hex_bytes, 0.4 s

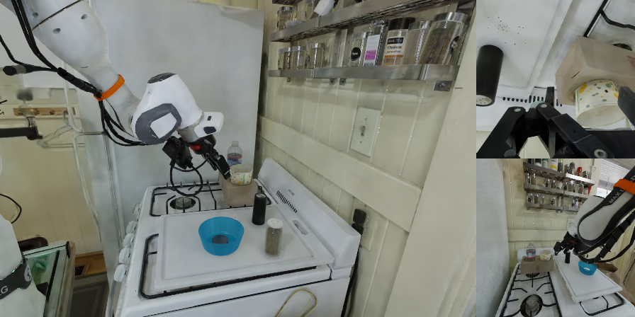R -41 304 731, 42 84 34, -56 -6 83, 67. Camera 504, 1 33 94, 100 -4 0

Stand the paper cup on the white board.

7658AF8517D375A7530E7
